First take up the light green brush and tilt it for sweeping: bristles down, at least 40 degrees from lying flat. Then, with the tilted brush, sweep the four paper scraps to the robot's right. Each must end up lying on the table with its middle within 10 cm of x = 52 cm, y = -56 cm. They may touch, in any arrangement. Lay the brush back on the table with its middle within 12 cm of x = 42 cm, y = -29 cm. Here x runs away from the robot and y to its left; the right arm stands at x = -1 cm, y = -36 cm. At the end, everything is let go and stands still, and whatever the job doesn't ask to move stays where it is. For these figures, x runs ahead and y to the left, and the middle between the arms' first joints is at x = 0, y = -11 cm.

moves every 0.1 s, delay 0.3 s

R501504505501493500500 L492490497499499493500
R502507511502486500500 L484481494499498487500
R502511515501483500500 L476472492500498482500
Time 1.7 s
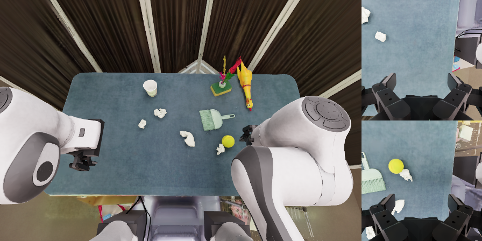C569 R555644274499600499498499400085e554557157 L430640278501600502499502400085e429558158

R502512516500482500500 L477472492500498482500
R501506511500488500500 L488483495500499488500
R502505511500488500494 L486483496500499488500
R502507511500484500494 L485479495501498485500
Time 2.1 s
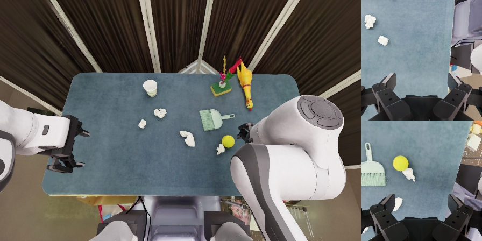C569 R556647278500600500521500402085e556555161 L422631276523597501503501400085e427559157

R501508511500489500500 L484482495501498488500
R502508512500489500500 L482481494501498489500
R502507512500484500500 L487480495500498486500
R501506510500489501500 L485481496501499487500
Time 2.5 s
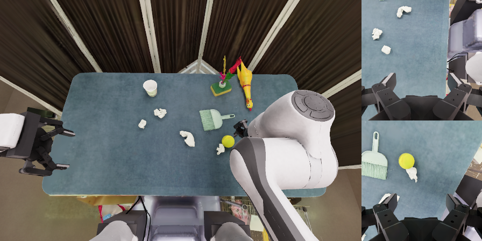C569 R556650283499600500538500407079e558553167 L415623274540591503506501400085e424559157

R502508512499489500500 L482481495501499488500
R502507513500483500500 L486479497501498486500
R501506511500488500500 L484482496501498488500
R503508512500489500494 L483482495502499489500
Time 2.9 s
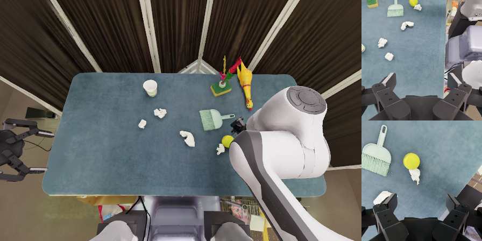C569 R557653286499600500553500415079e559551172 L410617272553584505508500400085e421558158

R502508513500483500494 L489480497501499487500
R502511517500481500494 L487485497501499490500
R503513517500481500500 L492494498
R502510516500481500500 L504500503
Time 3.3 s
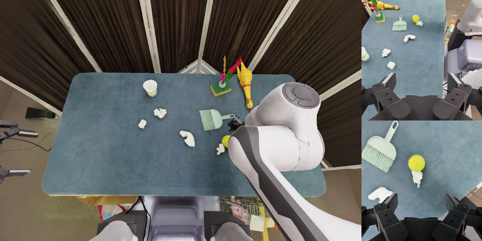C569 R558655290500600500569500428075e560550178 L405609270567573508511500401085e419557161

R502509516500481500500 L502502502
R503510517500480500500
R503512517500480500500
R503511516500481500494
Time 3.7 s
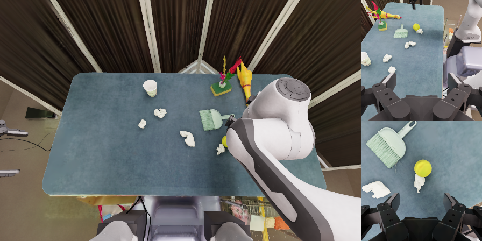C569 R559660297500600499589500454071e560549188 L402606270571570508511500401085e417557163

R502510517500481500494
R502511517500481501494
R502511517500481501500
R503511516500481500500
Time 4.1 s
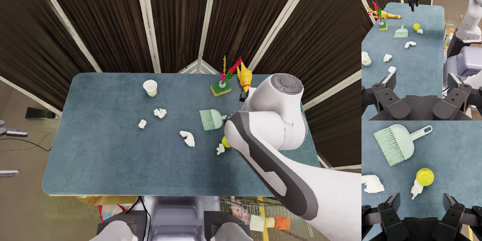C569 R560664303501600499598499481065e560549196 L402607270571570508512500401085e417557163

R501511516500481500500
R501512516500481501500
R502512517500481501500
R503511517500481500495
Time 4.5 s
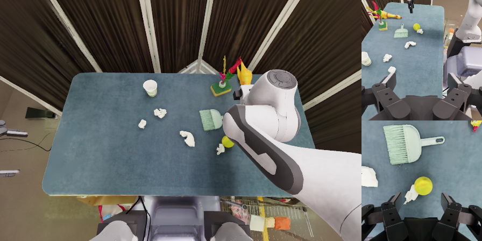C569 R561669309501600499600499510063e558550205 L402607270571570508512500401085e417557163

R501511516500481500495
R502512516500481500494
R503512516500481501500
R503512516500481501500
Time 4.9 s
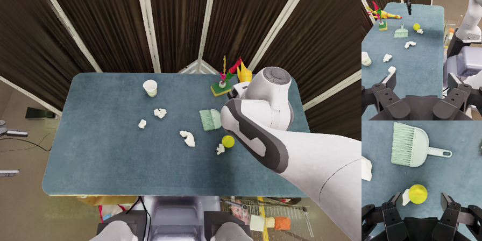C569 R562673315501600499593500538058e556552213 L402607270571570508512500401085e417557163

R502512515500481500500
R502513515500481500500
R501513515500480500500
R502513516500480501494
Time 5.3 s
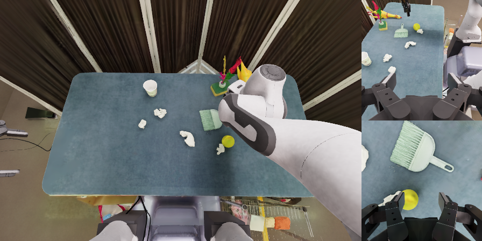C569 R564678321501600499578500562056e554554220 L402607270571570508511500401085e417557163

R503513515500481501494
R502514514500481501494
R502514514500481500500
R501515514500481500500
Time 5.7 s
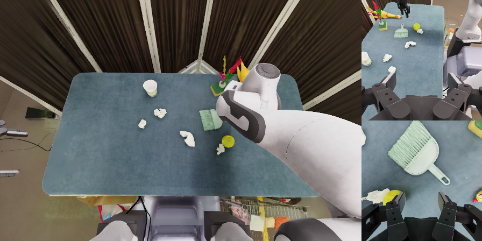C569 R564683327500600499556500583050e553557228 L402607270571570508511500401085e417557163

R501515514501481500500
R502515513501481501500
R502516512500481501500
R501516511500481501500
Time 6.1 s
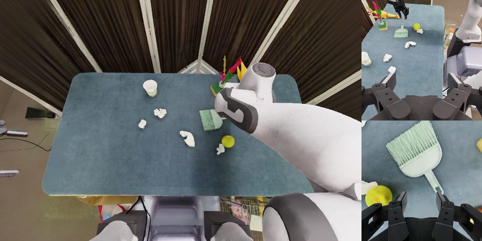C569 R565689332501600500531500595048e553561234 L402607270571570508511500401085e417557163

R501517511500481500500
R500518508500481500500
R501517507500482500500
R501511505500489500500
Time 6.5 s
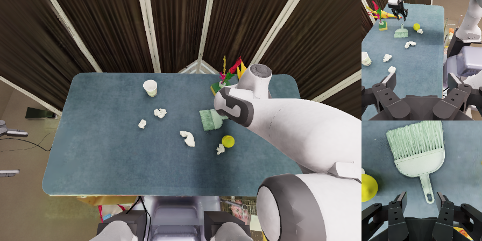C569 R566695336500600500503500600048e554564240 L402607270571570508511500401085e417557163

R501509502500497500500
R500508501
R499511501
R500511501e509505506
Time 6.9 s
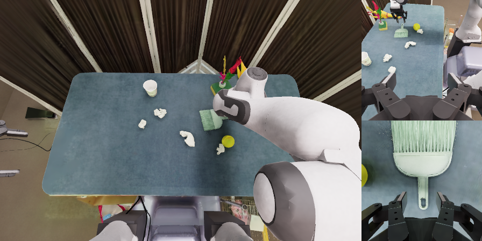C569 R566700337500600500486500599048e555567244 L402607270571570508511500401085e417557163

R500508502e511504504
R501507502
R501508501
R498507501
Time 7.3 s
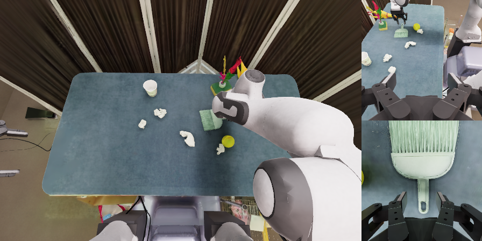C569 R566704337500600500486500599048e556569246 L402607270571570508511500401085e417557163

R499504501
hold
hold
hold
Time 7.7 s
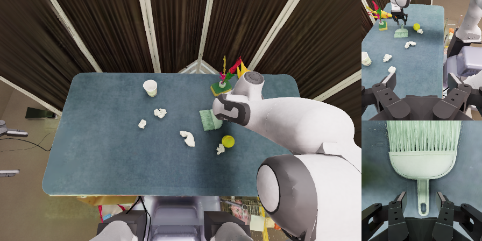C569 R566706337500600500486500599048e558570247 L402607270571570508511500401085e417557163

R499506502500499500500
R499511502
R499513502500498500495
R500511502500499500495
R500505502500499500493
R500504501e509502502
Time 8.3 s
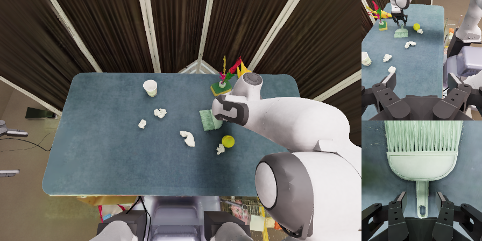C569 R566710337500600500485501599046e558571248 L402607270571570508512500401085e417557163

R500502500501500500460e509501500
R501501500501500500461
R501500500500500500464
R499500500500500500473
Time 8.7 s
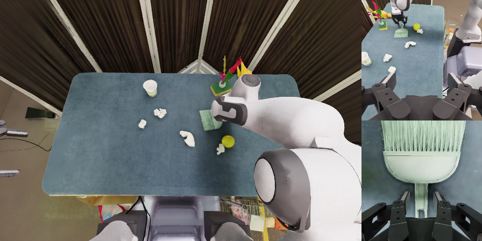C569 R566711338500600500484500599036e559573249 L402607270571570508512500401085e417557163

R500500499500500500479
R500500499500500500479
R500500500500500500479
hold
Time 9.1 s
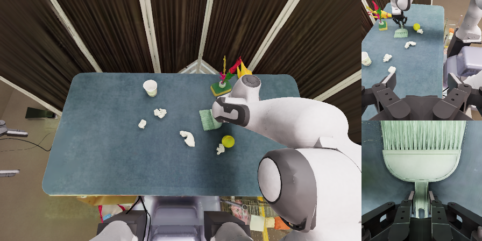C569 R566711338500600500484500599020e560572248 L402607270571570508512500401085e417557163

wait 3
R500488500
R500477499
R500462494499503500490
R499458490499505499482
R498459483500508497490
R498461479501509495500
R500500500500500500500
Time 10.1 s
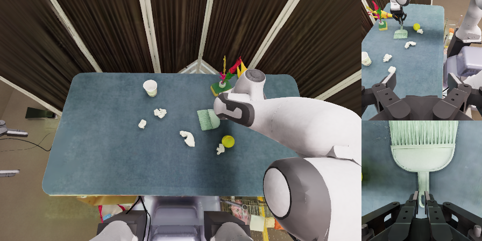C569 R566698337500600500488500599002e559566242 L402607270571570508512500401085e417557163

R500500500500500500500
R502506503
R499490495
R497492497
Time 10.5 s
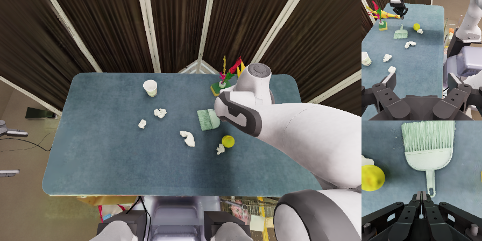C569 R566693334502600500494500600001e557560234 L402607270571570508512500401085e417557163

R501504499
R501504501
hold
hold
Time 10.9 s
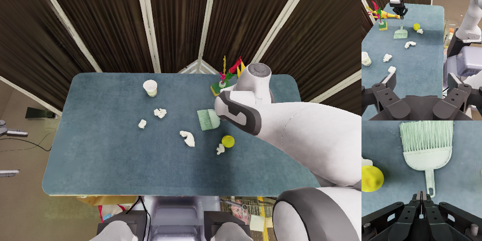C569 R565690332504600500495500600001e557561235 L402607270571570508512500401085e417557163

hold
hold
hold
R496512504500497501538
